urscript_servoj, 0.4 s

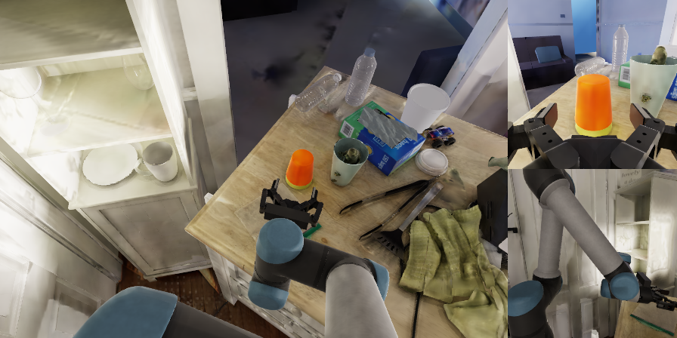R joints -220 -78 131 -44 -275 -180, 519 -233 97, 81 -56 -17, -57 -82 -1, 85. Camera 149 -4 793, 54 -17 -82, -32 -95 -1
servoj([-3.8431, -1.3581, 2.2931, -0.7603, -4.8052, -3.1493])
rq_move(1)

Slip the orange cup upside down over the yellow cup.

halt
